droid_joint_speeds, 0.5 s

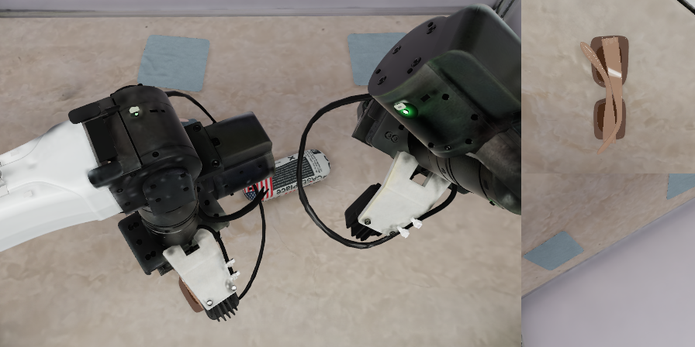R joints 62 87 106 -78 32 -102, 239 -153 343, 67 11 -73, 28 87 40, 60. L joints -64 113 112 -91 -1 82, 160 78 184, -2 6 -100, -55 83 6, 29. Camera 1 -11 701, 45 -2 -89, -2 -100 1

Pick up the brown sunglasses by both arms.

[0.00, 0.00, 0.00, 0.00, 0.00, 0.00, 0.36, 0.16, 0.27, -0.43, 0.40, 0.03, 0.19, 0.47]
